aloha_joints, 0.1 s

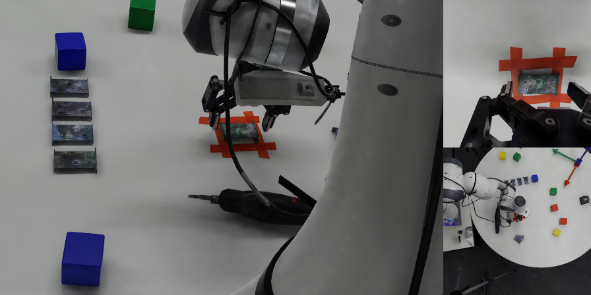R joints -4 31 -5 -122 7 153 -15, 561 -100 13, 0 1 -100, 2 100 1, 84. Camera -121 205 701, 65 -27 -71, -19 -96 20
[-0.076, 0.548, -0.094, -2.123, 0.126, 2.675, -0.258, 1.00]

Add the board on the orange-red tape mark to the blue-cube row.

[-0.064, 0.553, -0.106, -2.122, 0.122, 2.680, -0.250, 1.00]
